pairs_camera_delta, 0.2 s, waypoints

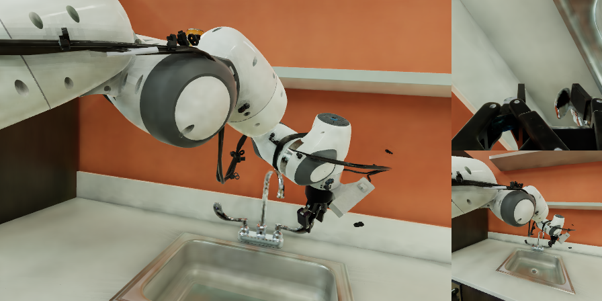R 250 208 854, 5 81 59, -76 41 -50, 50. Camera 402, 7 -99 -15

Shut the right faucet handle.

position x=-1 y=-1 z=+7 rotation rx=-0.6 ry=+0.3 rz=-0.7 grip=-1
